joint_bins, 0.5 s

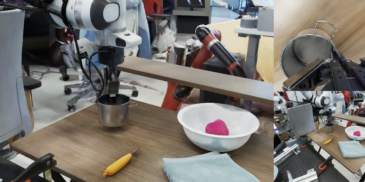R joints 35 54 -19 -82 21 132 51, 673 246 72, -1 1 -100, 67 74 0, 5. Camera -37 -376 459, 75 56 -36, 60 -80 0

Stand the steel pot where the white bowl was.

147 102 126 79 128 150 133 1
